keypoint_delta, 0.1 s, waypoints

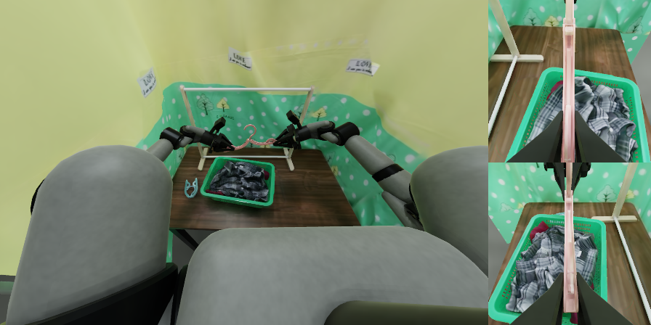R 134 364 466, -90 43 1, 2 2 100, 11. L -54 392 468, 89 46 -2, -1 -2 -100, 10. Base. Camera 677, 0 72 69, 100 0 0

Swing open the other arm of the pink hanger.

R494520502500499501499499492 L502498500501498510501498490 B500500499
